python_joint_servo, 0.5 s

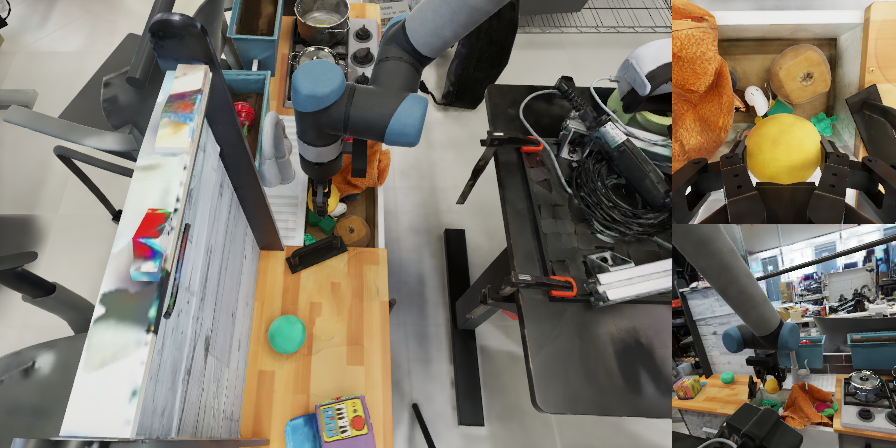R joints -191 -38 96 -146 -86 168, 655 29 150, -1 7 -100, -2 100 7, 54. Camera 600 450 886, 3 -44 -90, -100 -7 0
arm.servo_j([-3.326, -0.672, 1.671, -2.551, -1.504, 2.936])
arm.gripper.move(0.054)

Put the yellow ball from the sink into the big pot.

arm.servo_j([-3.331, -0.727, 1.688, -2.518, -1.504, 2.933])
arm.gripper.move(0.014)
